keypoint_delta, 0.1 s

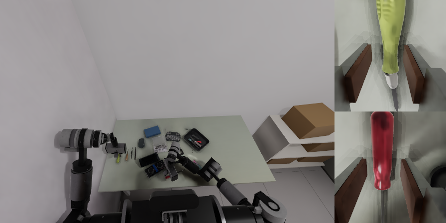R 29 1123 362, 0 100 0, -39 0 92, 28. L -402 1119 514, -10 99 -1, -99 -10 -4, 27. Camera 1152, 0 74 67, 100 0 0

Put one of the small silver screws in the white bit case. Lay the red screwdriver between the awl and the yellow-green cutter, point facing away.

R516473517498500507500499498 L520463492507501506498500498
